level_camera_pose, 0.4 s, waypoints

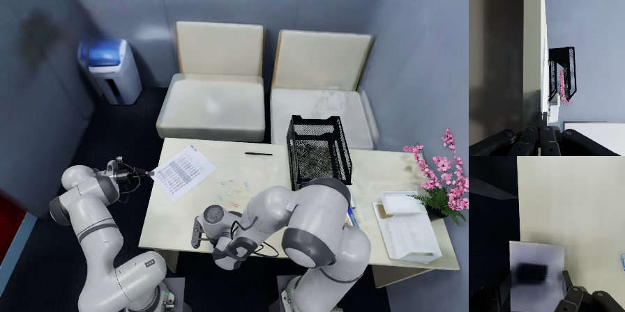R -45 1239 344, 1 100 0, 8 0 100, 63. L -398 1266 709, 99 -1 15, -1 -100 0, 2. Camera 1271, 1 84 54, 100 -2 0
R489810336501600500508500600063 L401817427599499515499400500002

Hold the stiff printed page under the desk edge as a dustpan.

R496814332500600500507500600045 L401817427599499515499400500000
